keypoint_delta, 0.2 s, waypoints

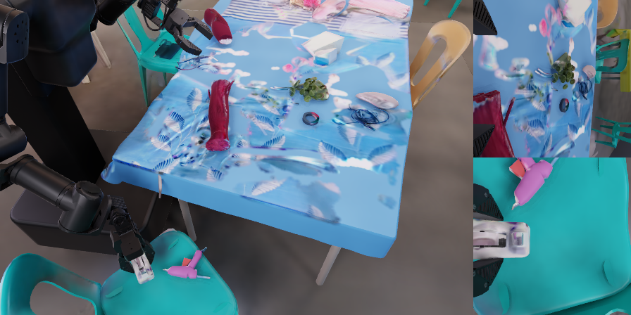R -336 1038 427, 10 98 -18, -87 0 -49, 52. L -112 662 1084, 78 57 -26, -30 -2 -95, 108. Camera 817, -2 76 64, 100 2 0

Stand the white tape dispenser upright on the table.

R499490501466500478538500518
